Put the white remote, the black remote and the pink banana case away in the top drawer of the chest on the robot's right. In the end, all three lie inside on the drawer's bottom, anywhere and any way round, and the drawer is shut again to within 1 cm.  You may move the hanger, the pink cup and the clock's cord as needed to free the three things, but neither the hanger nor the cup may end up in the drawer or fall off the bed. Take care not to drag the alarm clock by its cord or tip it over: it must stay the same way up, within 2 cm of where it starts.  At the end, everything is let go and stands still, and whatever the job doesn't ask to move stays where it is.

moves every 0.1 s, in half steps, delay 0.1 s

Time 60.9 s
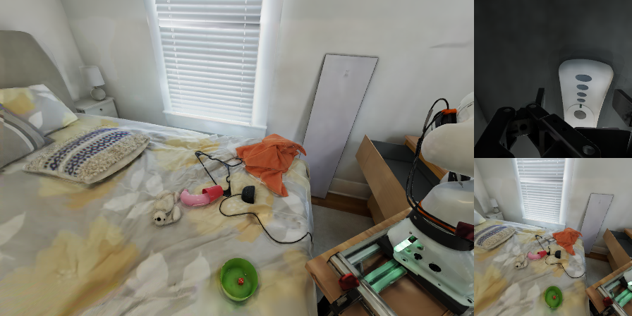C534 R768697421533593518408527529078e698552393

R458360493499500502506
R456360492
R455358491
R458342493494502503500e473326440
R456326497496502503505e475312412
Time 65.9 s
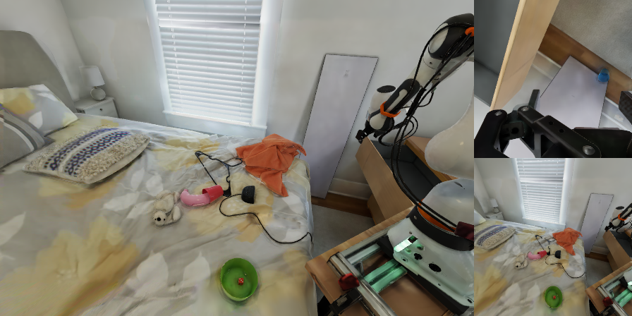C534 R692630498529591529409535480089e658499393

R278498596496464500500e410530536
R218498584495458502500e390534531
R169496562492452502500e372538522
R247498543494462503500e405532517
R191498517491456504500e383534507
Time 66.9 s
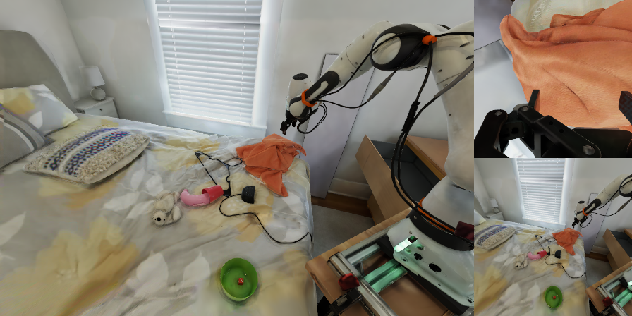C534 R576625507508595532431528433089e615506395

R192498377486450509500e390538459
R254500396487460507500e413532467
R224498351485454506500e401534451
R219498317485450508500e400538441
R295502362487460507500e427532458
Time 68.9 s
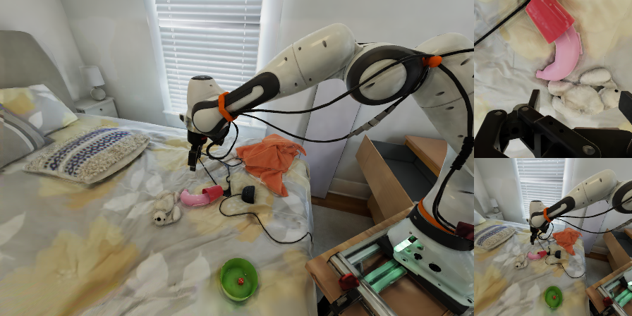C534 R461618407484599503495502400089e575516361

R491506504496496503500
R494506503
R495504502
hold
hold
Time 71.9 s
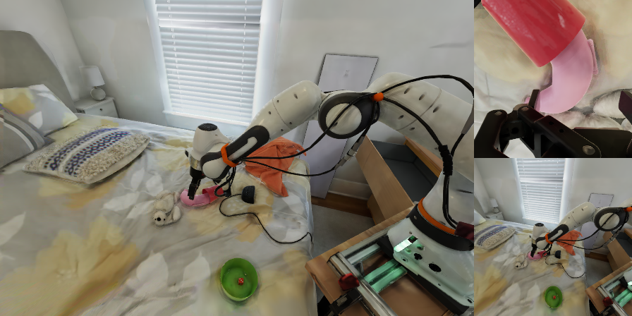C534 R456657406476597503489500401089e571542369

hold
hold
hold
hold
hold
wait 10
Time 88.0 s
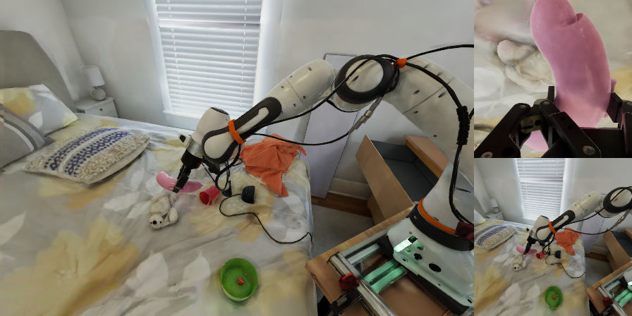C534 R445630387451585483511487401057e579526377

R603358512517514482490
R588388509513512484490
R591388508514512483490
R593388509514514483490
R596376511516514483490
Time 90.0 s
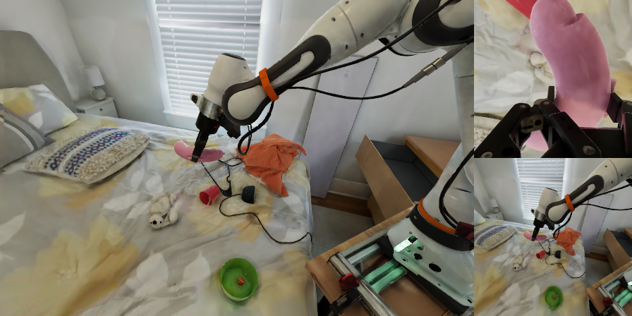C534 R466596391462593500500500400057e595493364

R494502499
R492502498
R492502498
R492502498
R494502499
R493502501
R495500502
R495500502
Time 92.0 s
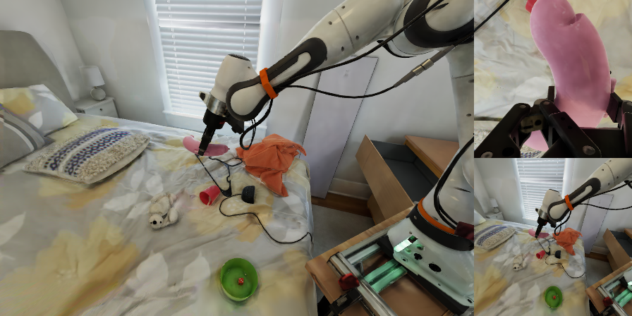C534 R472598409463593504492501400057e598494369

R631534716498534495490e538514559
R674540742496542495490e551516566
R640530683496534495490e541510547
R701538722496542495490e559514559
R765546746494552494490e578518567
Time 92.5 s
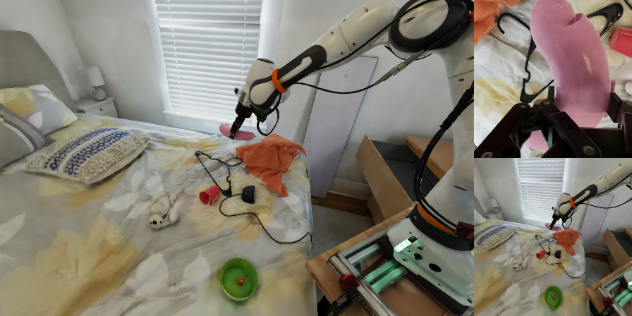C534 R502605455468594513468502405057e607497382

R710534684495540497490e562514549
R778542700493548496490e583518556
R682528621494532499490e553512536
R765536641494544499490e577516539
R685526591494532499490e552512526
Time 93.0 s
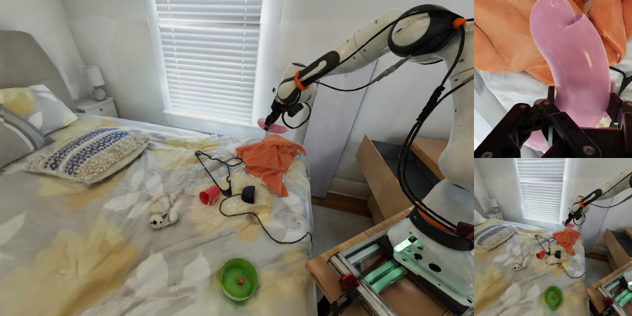C534 R554614496477595520441503420057e624500393

R790536611493544496490e585516532
R708526574494532499490e561512522
R810536579494544499490e591516524
R718526547494532499490e565512515
R813536540494544499490e593516514
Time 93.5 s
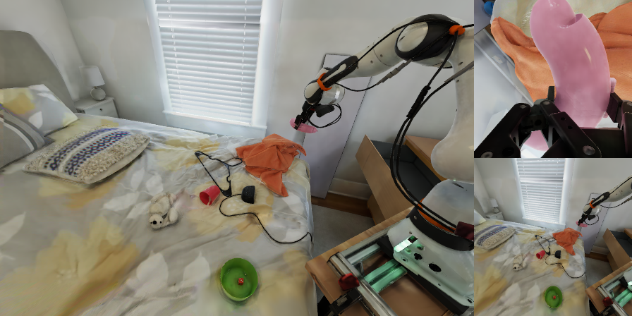C534 R602620513485596523424503435057e638503398

R715524518494532499490e564512507
R806534502494544499490e591516504
R711522496495532502490e564512500
R794530470493542501490e590516494
R701520472495530502490e562512495
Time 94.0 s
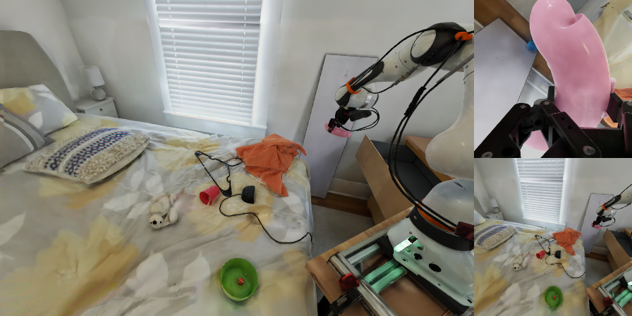C534 R656626516493597524410504456057e655506399

R771528440493540501490e585514487
R816534403493548501490e600518475
R744526418495538502490e577514480
R759526390495538502490e586514471
R746526374495540502490e582514467
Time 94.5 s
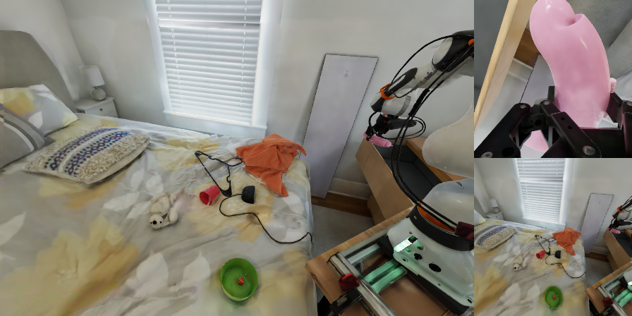C534 R712632502501598521402505481057e673509395

R744524357495540502490e580514461
R718522357495538502490e574514460
R666516378496530503490e557512465
R599508422498520504490e534508480
R538502468498512504490e510502494
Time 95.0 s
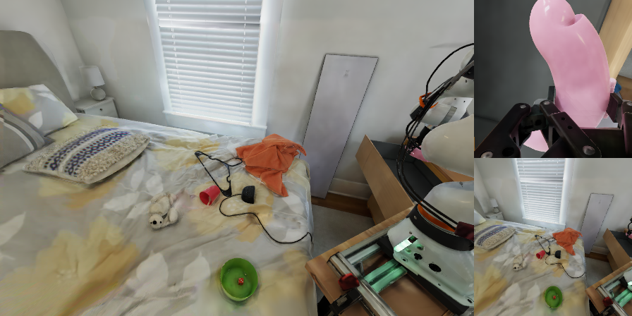C534 R757638475507598517400507504057e688511388

R501496498499506502490
R488494509
R488494509
R493494505
R494494503
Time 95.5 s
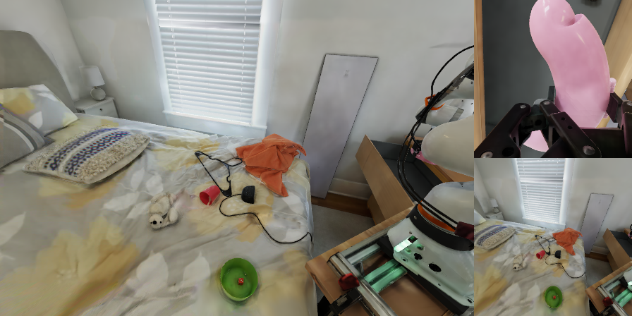C534 R760638473507598517400507505057e690512387

R496494500
R496496498
R498496499
R499496497
R499496497
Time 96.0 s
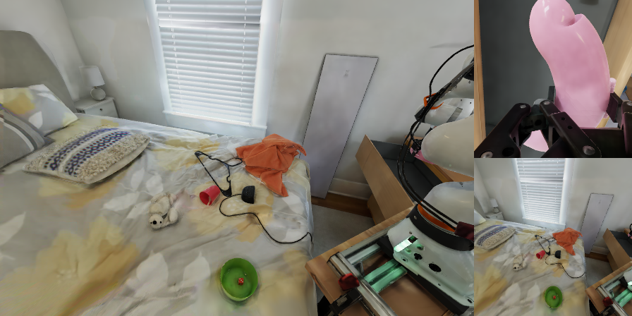C534 R759638473507598517400506507057e689512388

R499498497
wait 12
R499530502
R500560504
R502584508
R507604513
R514612524
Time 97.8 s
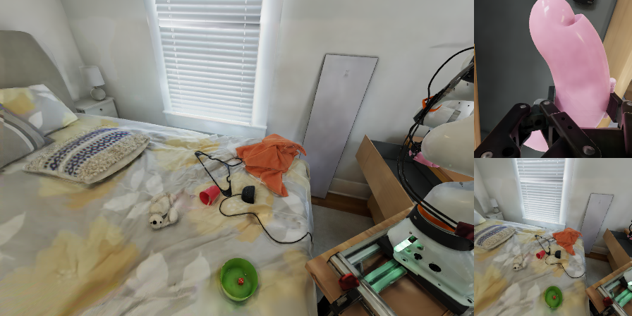C534 R758643471506599515400505507057e690514389

R520612531506498497490
R521612536506498497490
R523612537506498497490
R525610538506500497490
R526612537507500495490
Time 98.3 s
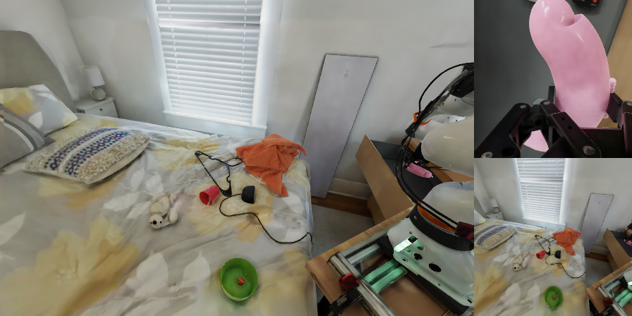C534 R757661472505599513400504507057e693527393

R524614536507500495490
R522612535509500496490
R521614536509500496490
R521614536507500495490
R524612536507500495490
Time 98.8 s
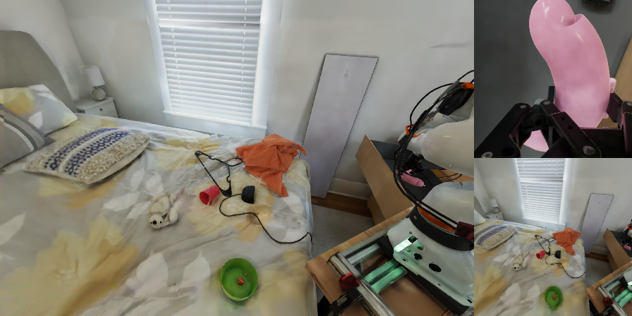C534 R758678474505599513400504507057e695543395

R523614533507500495490
R521616532506500497490
R517600527506500497490
R515580522506500497490
R515562519
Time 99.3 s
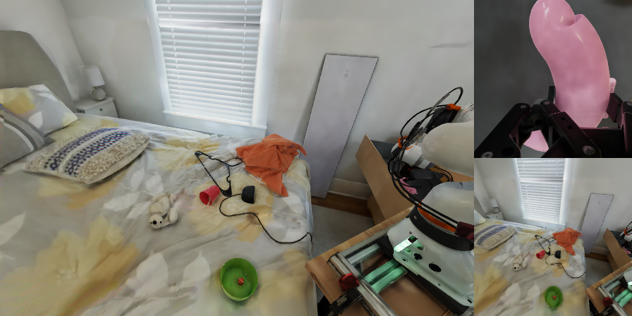C534 R760695476505599515400504507057e695562395

R512550516
R511544513
R508536511
R507528508
R506522506503500499519
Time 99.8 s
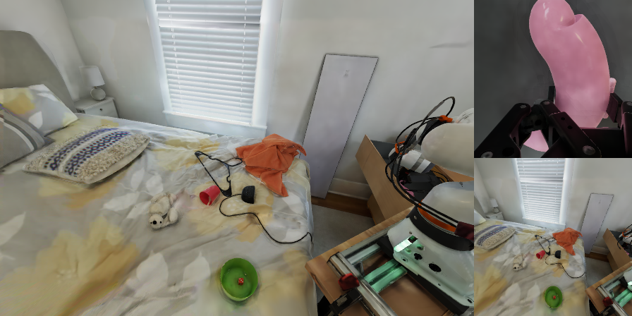C534 R761701478506599516400505507057e693572394

R504518505501500498519
R504518502501500498519
R502518501501500498513
R503518499
R503512499
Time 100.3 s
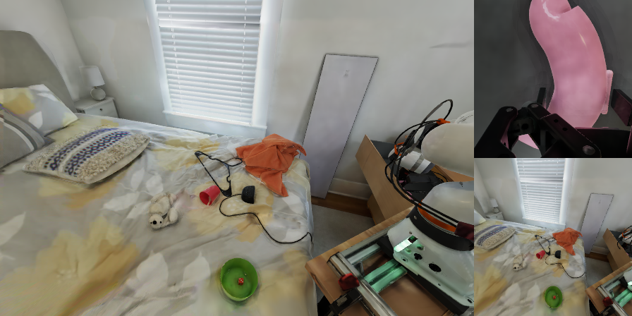C534 R761703479506598516400505507076e693576393

R504506500
hold
R504496500
R501496498
hold
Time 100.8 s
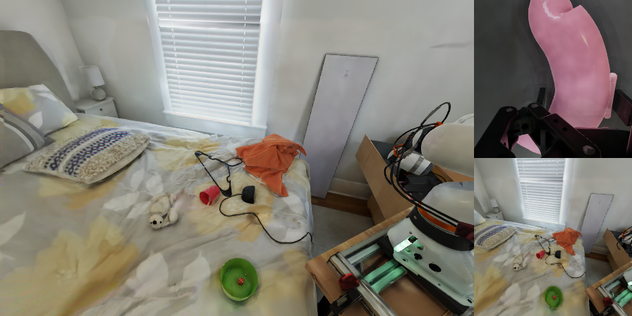C534 R761704479507598517400506507076e692578392

R499498497
R496464491
R494428485
R493390480
R487364473
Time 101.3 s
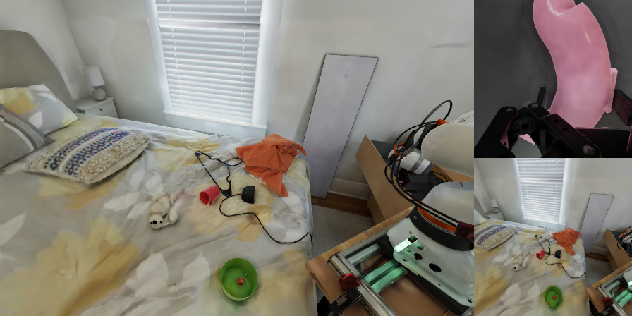C534 R762701480508598518400507507076e693573393

R481348467498500504506
R474342461497500505506
R468340458497500505509
R466342457
R458346448491504500506
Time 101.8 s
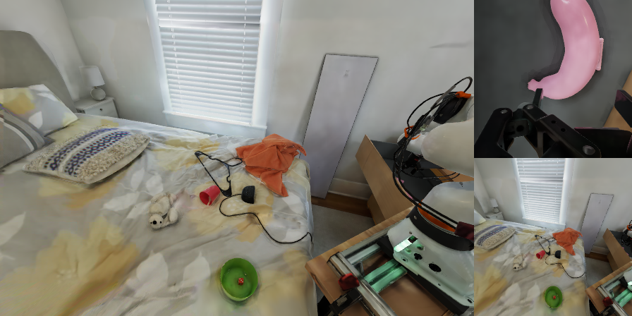C534 R764675480508598518401507508084e695547396

R452350438487510495500
R442366426477518488500
R434380416471524482500
R430394415468528478500
R431402413468530476500
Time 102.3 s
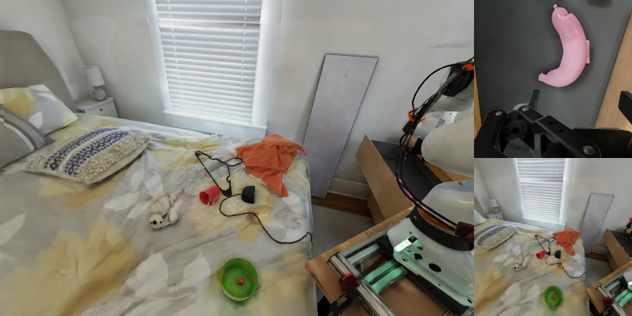C534 R759652474516598507402515514089e686523396

R449430429477522483500
R466456445489514492500
R483478459495506497500
R497488464
R498490474
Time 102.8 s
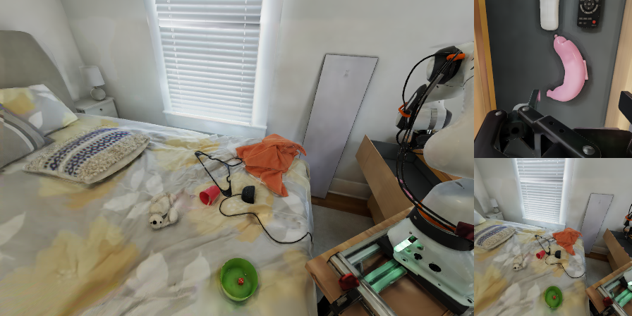C534 R752643467525597494406526522089e673513398

R494488481
R491486488
R491488495
R494492499
R497498501
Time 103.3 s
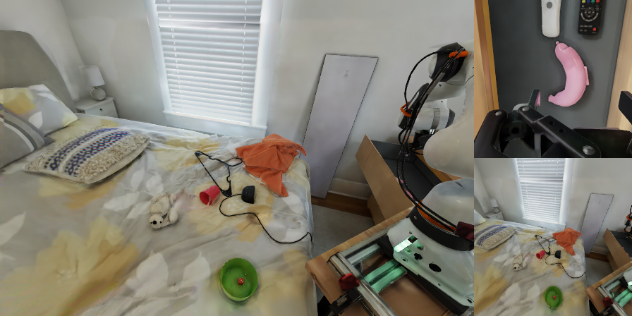C534 R752641464525597493406526522089e672511397

hold
R503504504
R504504505
R504502505
R504502505
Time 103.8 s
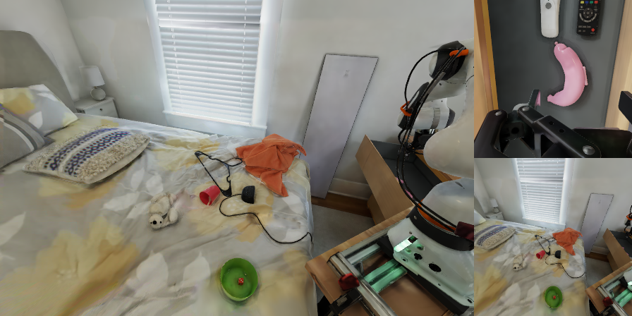C534 R751641464525597493406526522089e672510397

R505504503
R504504502
R504504502
R503504504
R503504504
R503504504
R503504504
R503502504
R503502504
R503500504
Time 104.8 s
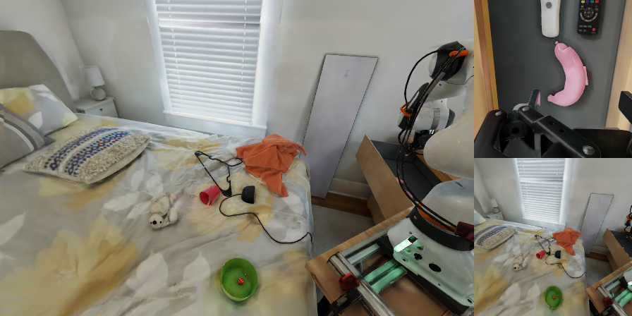C534 R751641464525597493406526522089e672510397

R503500504
hold
hold
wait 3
R475512505500502496500
R448524513498502492500
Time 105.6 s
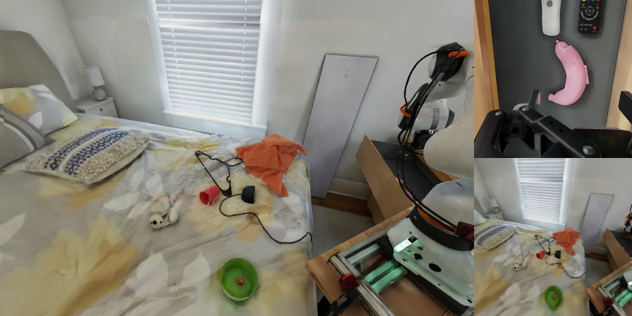C534 R752641465526596493406526522089e671511398

R422536517498500487500
R431532510497498489500
R428534507497498489500
R430532503498500487500
R427534504499500486500
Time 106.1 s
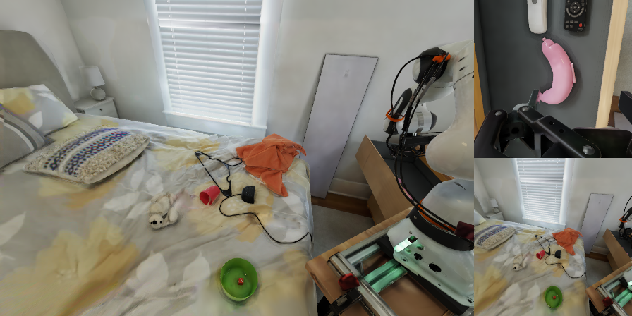C534 R740647469532594492408533522089e663513402

R441526500499500490500
R436528500497500489500
R436530502498500487500
R427534504499500486500
R440528502499500490500
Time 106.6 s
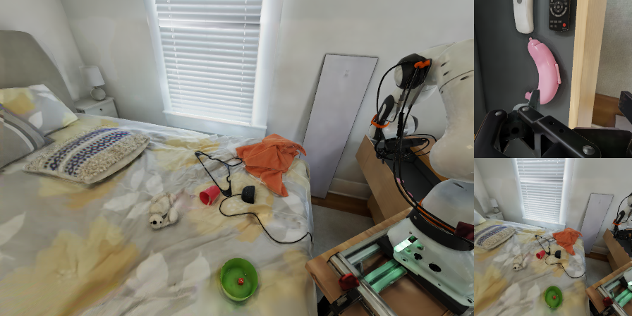C534 R727653472539592490411540521089e652517406

R443538501497500489500
R447546501498500487500
R452552501496500486500
R464568503497500485500
R478582504497500485500
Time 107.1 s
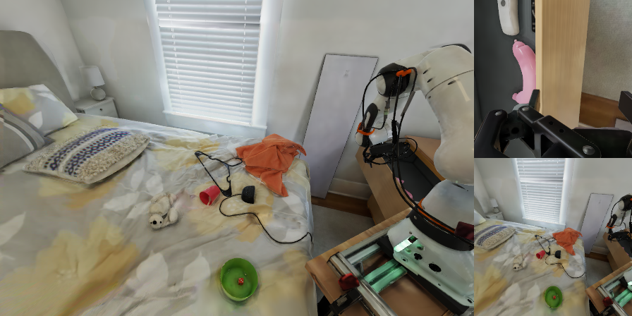C534 R715661474545588488414547521089e642523409

R494572503498500487500
R508578502499498490500
R516582504499498490500
R518564505499500493500
R520566504499500493500
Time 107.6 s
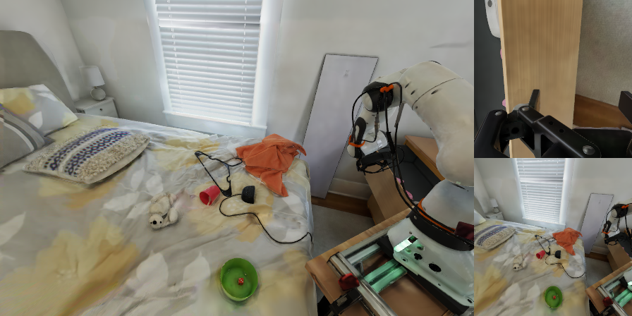C534 R712675473551585487417553519089e637536413

R523568503499500493500
R530554500
R536538497
R540520497
R540508497
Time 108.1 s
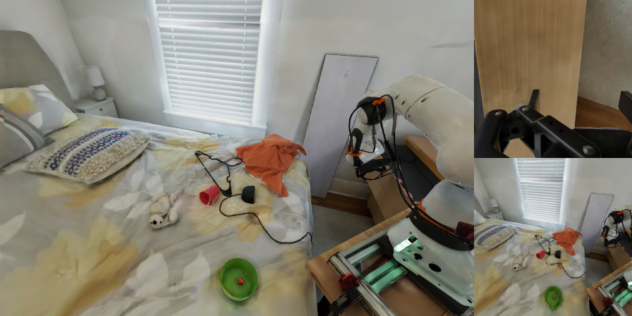C534 R716685473555582486420557518089e637547414

R539504496
R535504494
R537504490
R542506489
R567506482
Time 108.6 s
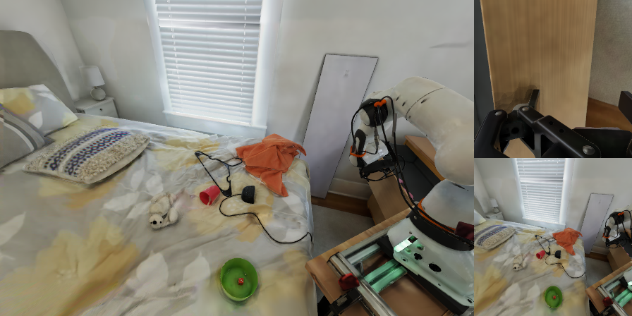C534 R722685472556582486421557521089e641548414

R593506475
R602504471
R615504469
R620504467
R609504470
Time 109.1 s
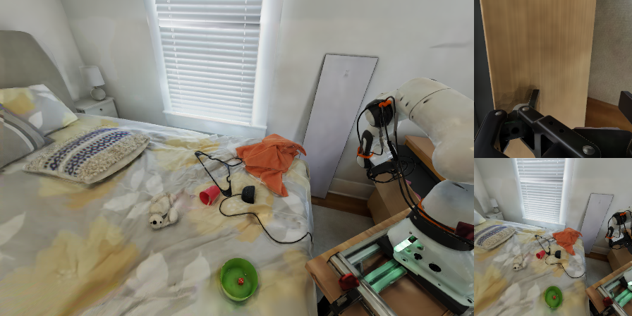C534 R734685469555583487420556521089e647549414

R609504470
R607504469
R597502473
R601502473
R605502470
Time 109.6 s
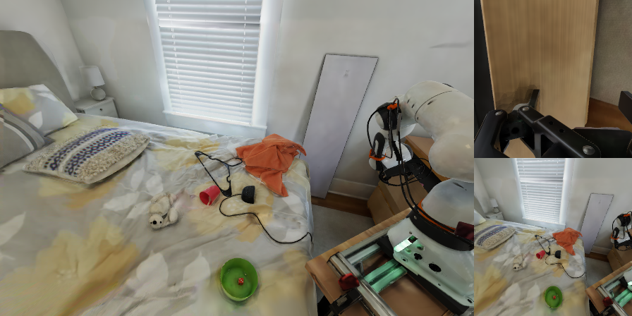C534 R751685465555583486420556521089e658552413

R599502472
R604502472
R608502472
R593502475
R579504479
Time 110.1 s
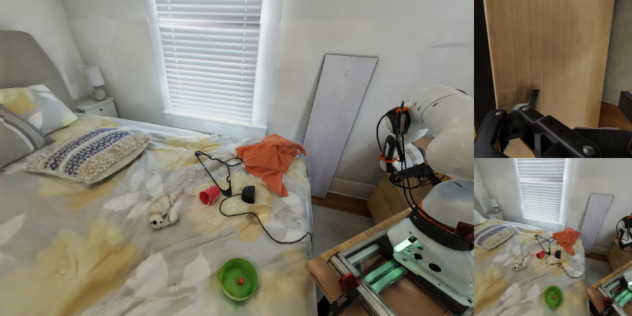C534 R766685461555582486420557520089e668556411

R564504482
R553504486
R548504487
R548504487
R548504487
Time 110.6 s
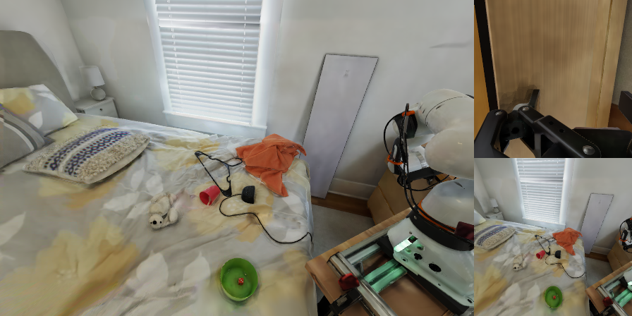C534 R777685459556582487421557520089e675559408

R539504487
R534504487
R529504488
R526504489
R525502488
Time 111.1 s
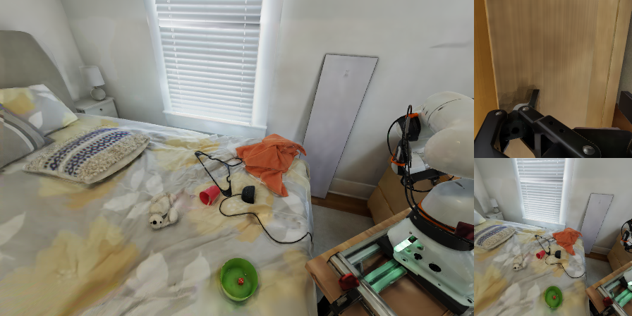C534 R781685458556582487421557520089e678560406

R525502486
R525502486
R528502486
R528502486e537500482
R528502486e538500480
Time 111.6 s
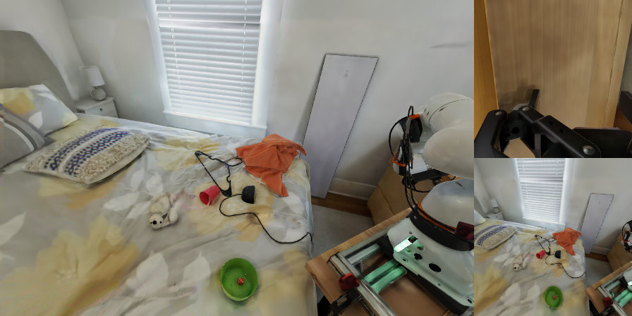C534 R784686458556582487421557520089e680562405

R529502484
R525500484
R519498485
R515498485
R512500486
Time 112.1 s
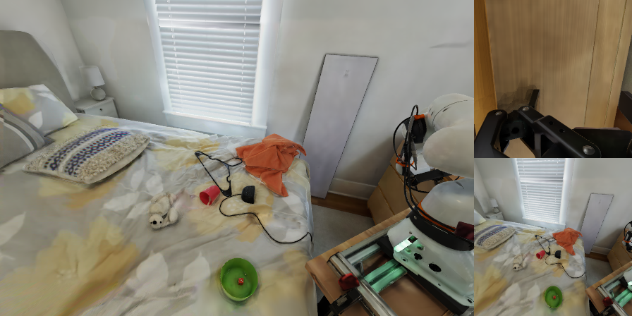C534 R786686457556582488420557519089e683562404

R511500488
R511500488
R511500488
R509500487
R506500489
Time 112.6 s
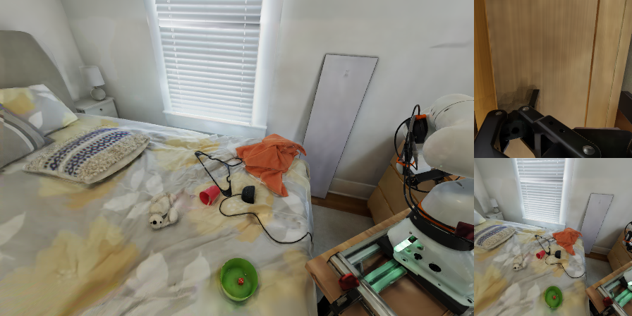C534 R787686457555583487420556520089e684562403

R502500492
R502500492
R475480500498500492500
R449460506495500484500
R441428509494500474500
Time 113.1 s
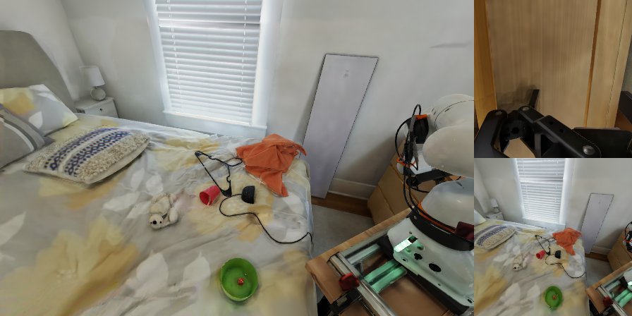C534 R787686456555582486420557519089e683562403

R432400513494500469500
R433380510495500468500
R439368503497502469500
R452400492500504479500
R464436487502504488500
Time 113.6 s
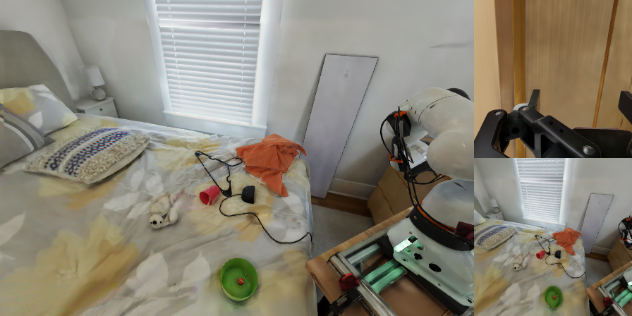C534 R781671460570569483432572513089e667556411

R473466483503504495500
R481480485
R481482492
R482480499
R480482503
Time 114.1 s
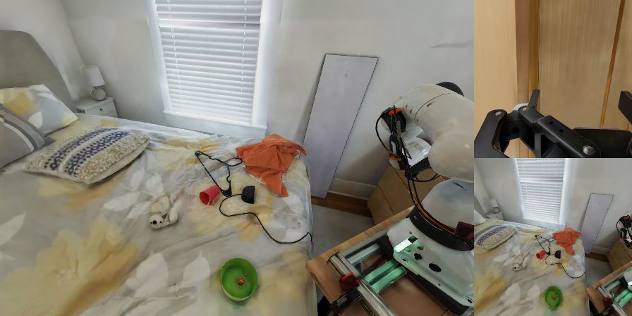C534 R779666458572567481435575514089e661552412

R485488499
R489496494
R499500493
R503504495
R505502498
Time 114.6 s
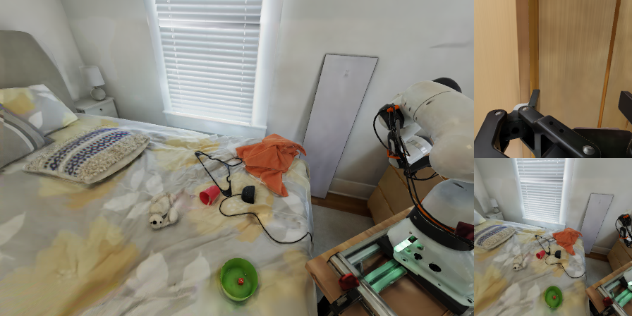C534 R776664458572567482435575515089e658550413

R505502503
R504502505
R504502505
R504502505
R504502505
R504502505
R504502505
R504502505
R504502505
R504504502
R502504501
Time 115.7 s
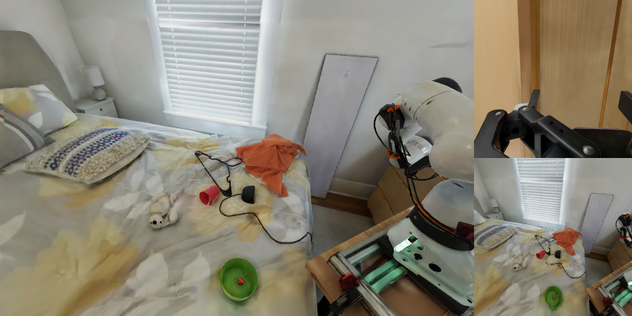C534 R777664458572567482435575516089e659549413

R500506500
R498506499
R497506501
R458478502502498508500
R419448506503498515500
R382418504505496521500
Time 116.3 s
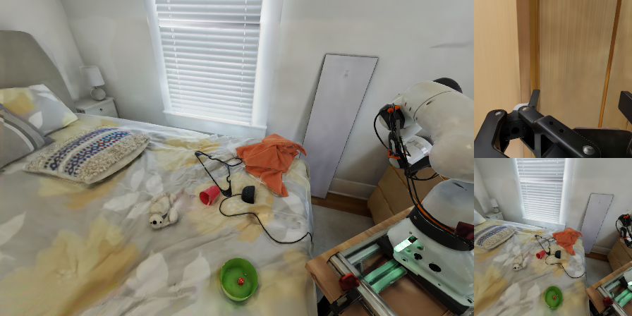C534 R776664459572567483435574516089e658548413

R354394496506496526500
R376414485504498522500
R368416474502498526500
R363418467501498528500
R350414467503498529500
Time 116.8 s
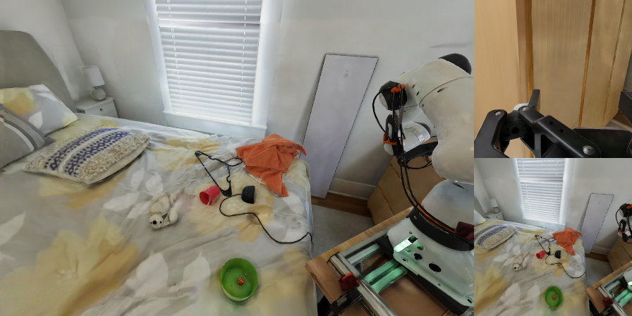C534 R759650465566574488428567517089e650530411

R378432466501498523500
R370428464500498525500
R377438458499498522500
R378442457499498522500
R379444455499498522500
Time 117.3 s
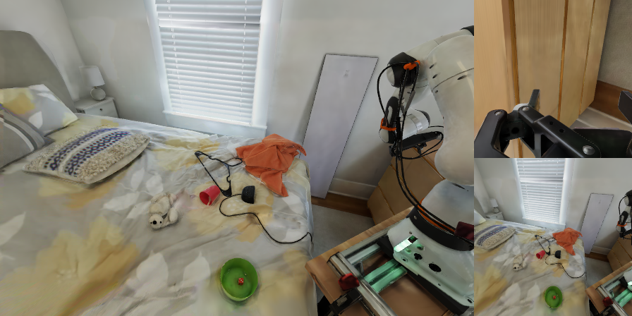C534 R740638466558581493420558517089e644511404

R401458456497500519500
R402460454497500519500
R399462455497498519500
R392462455497498519500
R406468456496498516500
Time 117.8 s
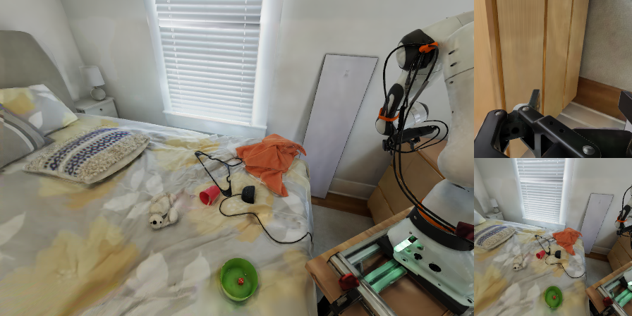C534 R724631465551586496415551517089e640500396

R402468454496498516500
R399470452499498515500
R392470451498498517500
R409476451497500514500
R407476450497502514500
